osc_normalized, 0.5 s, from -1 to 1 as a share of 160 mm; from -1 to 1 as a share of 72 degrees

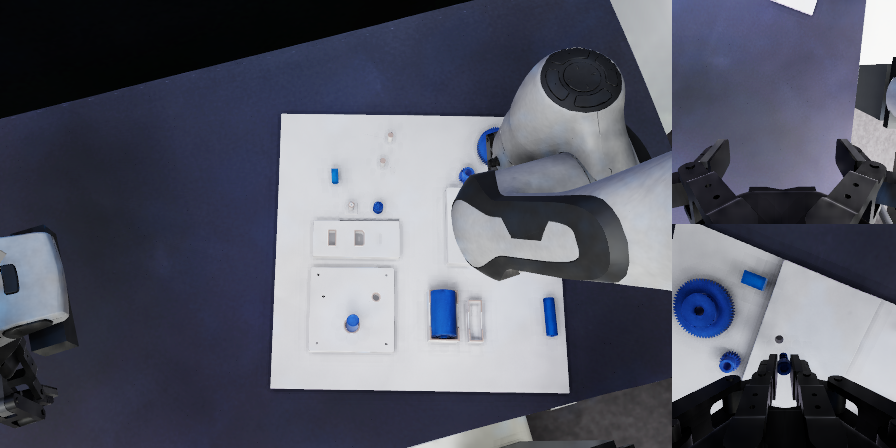R 396 -273 76, 0 -1 -100, -100 -5 0, 11. L 325 256 304, -3 -1 -100, -100 -1 3, 85. Camera 166 19 990, 27 -8 -96, -28 -96 0

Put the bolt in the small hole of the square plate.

[-0.246, 0.743, -0.002, 0.000, 0.000, 0.000, 1.00, 0.000, 0.000, 0.000, 0.000, 0.000, 0.000, -1.00]
